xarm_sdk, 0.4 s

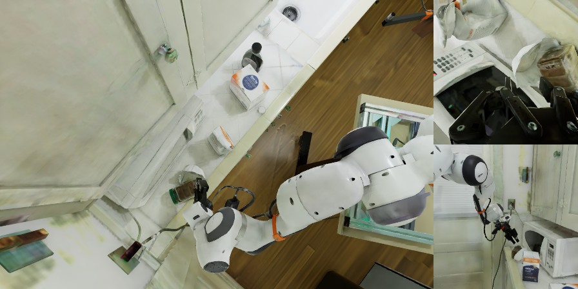R 674 222 154, 32 -58 -75, 4 80 -60, 45. Camera 612 209 1201, 3 -14 -99, -98 -21 1
arm.set_servo_cartesian([673.6, 221.5, 153.6, -141.1, 16.3, -170.4])
arm.set_gripper_position(456)

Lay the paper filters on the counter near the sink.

arm.set_servo_cartesian([688.5, 210.2, 144.5, -138.6, 16.0, -168.9])
arm.set_gripper_position(455)
